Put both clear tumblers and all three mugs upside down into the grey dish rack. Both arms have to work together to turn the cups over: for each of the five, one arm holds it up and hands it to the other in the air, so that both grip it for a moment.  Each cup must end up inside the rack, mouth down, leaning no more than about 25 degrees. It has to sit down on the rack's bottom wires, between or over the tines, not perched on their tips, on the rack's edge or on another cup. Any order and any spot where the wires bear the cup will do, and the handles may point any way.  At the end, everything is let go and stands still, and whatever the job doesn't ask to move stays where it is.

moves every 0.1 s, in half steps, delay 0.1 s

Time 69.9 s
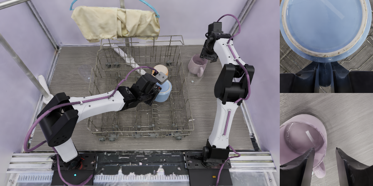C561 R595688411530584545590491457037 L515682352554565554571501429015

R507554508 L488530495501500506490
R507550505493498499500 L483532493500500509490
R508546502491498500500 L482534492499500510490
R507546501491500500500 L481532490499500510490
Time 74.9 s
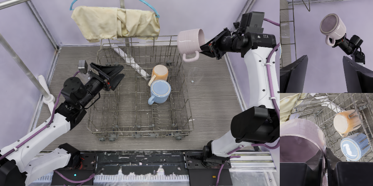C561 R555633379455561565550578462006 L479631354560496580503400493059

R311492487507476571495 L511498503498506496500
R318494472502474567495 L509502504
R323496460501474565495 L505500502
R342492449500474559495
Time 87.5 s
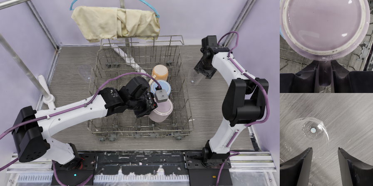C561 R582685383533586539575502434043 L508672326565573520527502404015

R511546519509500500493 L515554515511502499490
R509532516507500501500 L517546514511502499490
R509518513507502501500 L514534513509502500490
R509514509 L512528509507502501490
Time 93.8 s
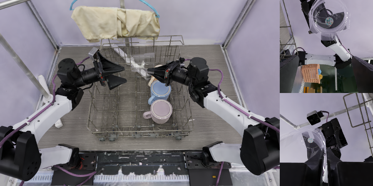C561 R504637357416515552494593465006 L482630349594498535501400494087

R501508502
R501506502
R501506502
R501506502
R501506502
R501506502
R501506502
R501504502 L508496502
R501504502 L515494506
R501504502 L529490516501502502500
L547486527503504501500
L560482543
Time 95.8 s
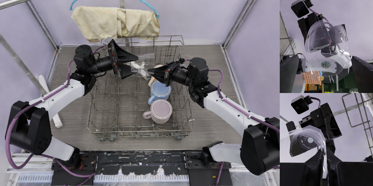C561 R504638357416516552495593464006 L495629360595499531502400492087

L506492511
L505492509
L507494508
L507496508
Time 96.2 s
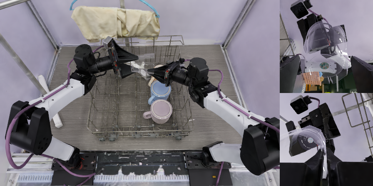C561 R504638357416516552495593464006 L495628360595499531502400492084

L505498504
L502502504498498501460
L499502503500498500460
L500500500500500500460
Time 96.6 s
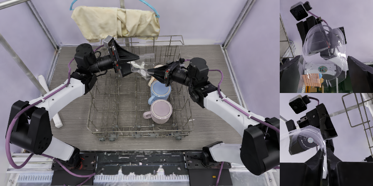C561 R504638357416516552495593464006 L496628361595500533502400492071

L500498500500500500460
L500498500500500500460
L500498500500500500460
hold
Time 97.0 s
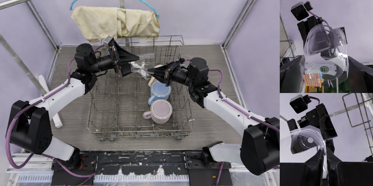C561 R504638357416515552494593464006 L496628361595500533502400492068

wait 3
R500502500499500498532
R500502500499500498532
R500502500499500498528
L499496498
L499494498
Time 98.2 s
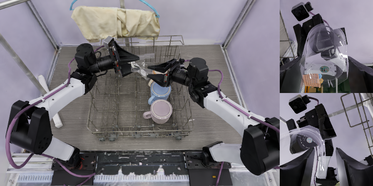C561 R504639357416517552495593462037 L496628361594501533503400494068

R547494502 L496496497506500503490
R570494498 L494498497511498508490
R587486475503500501500 L484504491519494519490
R589482449504496500500 L472510486526492531490
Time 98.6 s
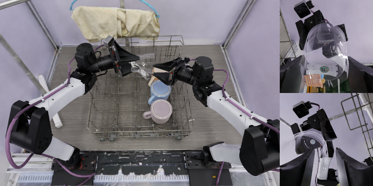C561 R510639360418517554495593463037 L496628361594501533504400492068

R567476409507498496519 L458516473535492547490
R546470384508500493519 L448518462542492557490
R512462393509506488530 L437532452547498565490
R488456415510512485517 L431554444544502572490
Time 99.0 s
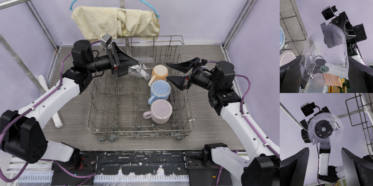C561 R524630349421513560494596472057 L492629358592513536523406474068

R468458474508518485528 L427576437540510578490
R458452523504524486517 L425588429538516582490
R466454550506524490512 L419592419537528585490
R475470559502522492500 L417588411535536586490
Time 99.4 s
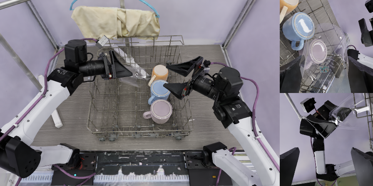C561 R518620340423511563498598481087 L484635351585534539551428453068

R490490544500518496500 L416584405535548586490
R498490526501512497500 L416580400534558587490
R503482510504508500500 L416578400531568586490
R501480506505504502500 L413574404528576585490
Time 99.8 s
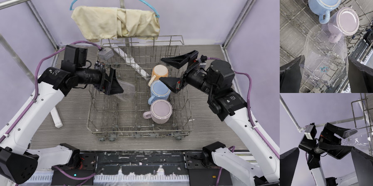C561 R516621347429516568501598478088 L474644341574559532561462430068

R499482503 L414566410524584582490
R498482501 L416560416521588580490
R498484501 L423552430514586572490
R498486501 L429548441507582567490
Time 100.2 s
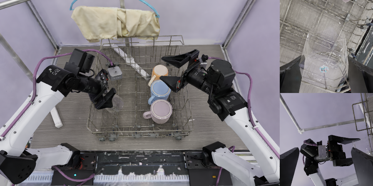C561 R516620347430515570500598479088 L465651331558579519537495407068

R498492501 L440540453499564553490
R498496501 L451530461495550541490
L461520466494532526490
L472514470492518518490
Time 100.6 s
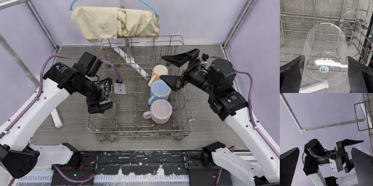C561 R516619347430514570500598480088 L460655327542590508508506400068

L478512473491510512490
L483510473489504508490
L486510474489502508490
L486510474488502507490
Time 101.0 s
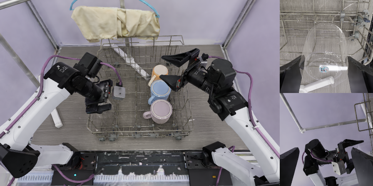C561 R516619347430514570500598480088 L459656327539592508502507400068

L487508475488502507490
L489508481489500506490
L495506487493500504490
L499504494
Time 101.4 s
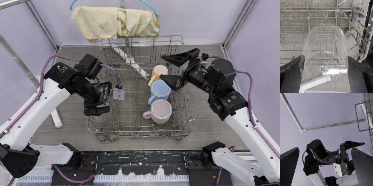C561 R516618347430514570500598480088 L457656324537593504501503400068

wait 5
L498504501
L496508502
L493522504502498499490
L491536505503496501490
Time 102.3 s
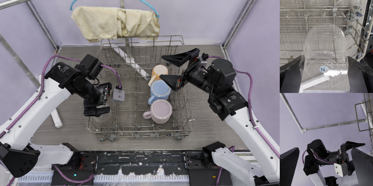C561 R516618347430514570500598480088 L457657324536593502500502400068

L491562505
L495572507506496499490
L498582513509498495490
L501586518511498494490
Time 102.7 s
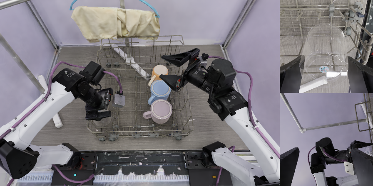C561 R516618347430514570500598480088 L456665322534594499500499400068

L503582521511498494490
L506576524512496493490
L506556524512498493490
L505544522512498493490
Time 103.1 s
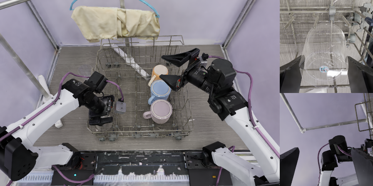C561 R516618347430514570500598480088 L455680322533594498501498400068

L504528520511498494490
L502520517509498495490
L500512512507498496490
L498508508505498497490
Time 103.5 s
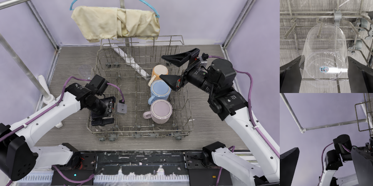C561 R516618347430514570500598480088 L456684324535594501501501400068

L494508506
L494508506
L493506504
L495506503
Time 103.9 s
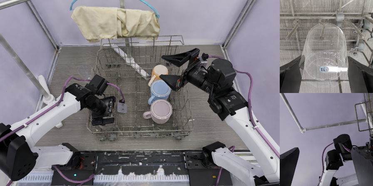C561 R516618347430514570500598480088 L456685324536593503501502400068

hold
hold
hold
hold
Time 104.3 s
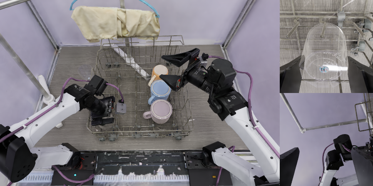C561 R516618347430514570500598480088 L456685324536593504502503400068

hold
hold
L500502500501500502519
L500502500501500502519
L500502500501500502518
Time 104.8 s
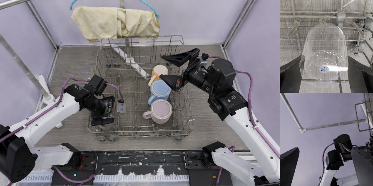C561 R516618347430514570500598480088 L456685324537593504502503400068

hold
L500496500
L500496500
L500496500
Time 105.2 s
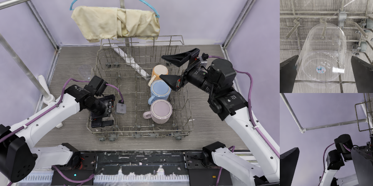C561 R516618347430514570500598480088 L456686325536593504502504400086

L500484500
L500472500
L503438501
L504408503
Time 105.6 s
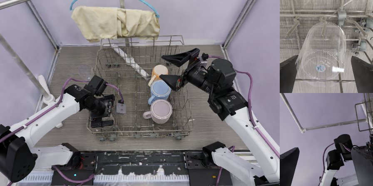C561 R516618347430514570500598480088 L455685325536593504502504400086

L503376501
L495362491
L474366489490488503500
L454376491487478505500
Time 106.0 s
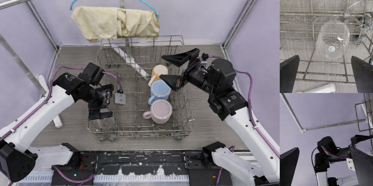C561 R516618347430514570500598480088 L458665328539592510502510400086

L419400501485454506494
L395416512485434506494
L376438520487414505490
L372450529489402504494
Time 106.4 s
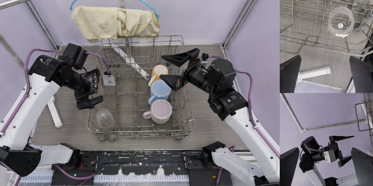C561 R516618347430514570500598480088 L446648333536592518524509403080

L378468539489396501491
L385478552493392499495
L397494570496392497491
L405504584499390498495
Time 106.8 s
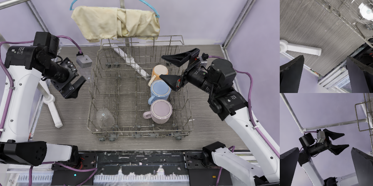C561 R516618347430514570500598480088 L426643340522593530569507428070

L417520611508388498491
L424532632514386497494
L436548651520386496491
L447558666527386495495
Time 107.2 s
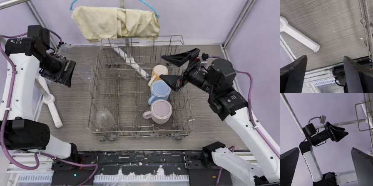C561 R516618347430514570500598480088 L414648354504594534596506471060

L465570674534392495491
L479576678538396495494
L494574665541408496491
L508576648540418494495
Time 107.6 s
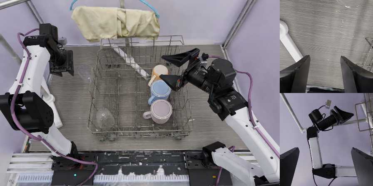C561 R516618347430514570500598480088 L408662375488592538598505520050

L513556616536438494500
L510540586529452495500
L503518555523468496500
L497504536516478500500
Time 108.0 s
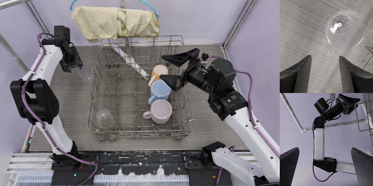C561 R516618347430514570500598480088 L410672389479587544589499545046

L496502523510486501500
L497504515506492503500
L498504513506494503500
L500504512505496502500
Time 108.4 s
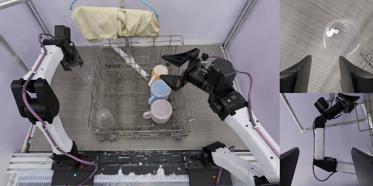C561 R516618347430514570500598480088 L410672392477586546586496550046

L500506509
L500506504
L499504503
L499504498
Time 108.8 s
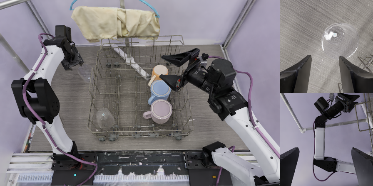C561 R516618347430514570500598480088 L410672393475584548586496552046

hold
hold
hold
hold
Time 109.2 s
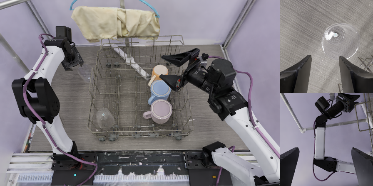C561 R516618347430514570500598480088 L410673393475584548585496552046

hold
L499508503
L497516506
L492538514498500501500
L486558521
L485576522499500503495
L483582523501500502495
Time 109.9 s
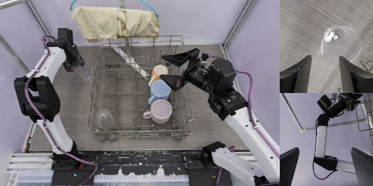C561 R516618347430514570500598480088 L410677394475585547585496552046

L485570519504500503490
L486554521505500502493
L487532518508500502495
L488520516507500501500
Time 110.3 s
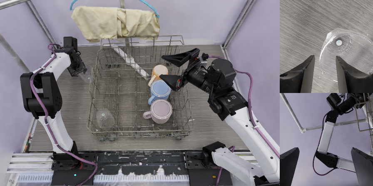C561 R516618347430514570500598480088 L410691395475586545585498552036

L488508511505500502500
L487502509
L488500507
L489500504
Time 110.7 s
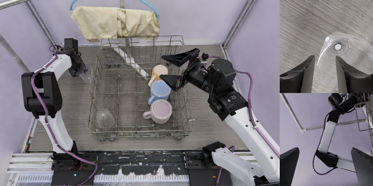C561 R516618347430514570500598480088 L410693396475585547585497552036

L488502502
L489502501
L491500500
L496498500
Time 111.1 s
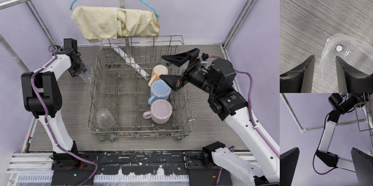C561 R516618347430514570500598480088 L409693397475585547585497552036

hold
hold
hold
L501498502502500499464
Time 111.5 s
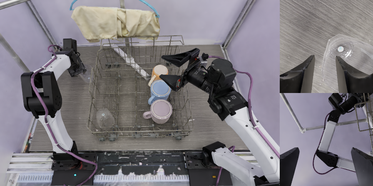C561 R516618347430514570500598480088 L408693396475585547585497552036

L501498502502500499464
L501498502502500499477
L502500499500500500495
L502498499500500500494
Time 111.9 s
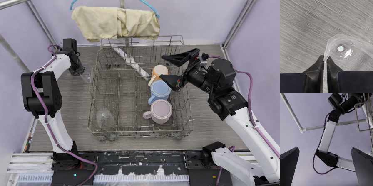C561 R516618347430514570500598480088 L408693397475585547586497552006

L502498499500500500494
R493500499 L501488493
R487502500 L503480485
R477502499 L504454466
R469500501 L506428444
R472498504 L509394420
R476492506 L511362412
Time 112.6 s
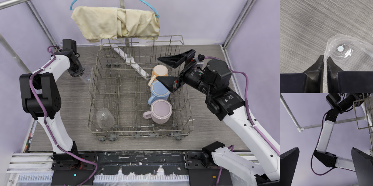C561 R512620346428516568501598479088 L408691392475586545586498552006

R489486508505506502500 L507348405507500496494
R495482507506506503500 L503354396506498494494
R499478507506504503500 L499368377502498483494
R501478506506504503500 L497380365501498472494
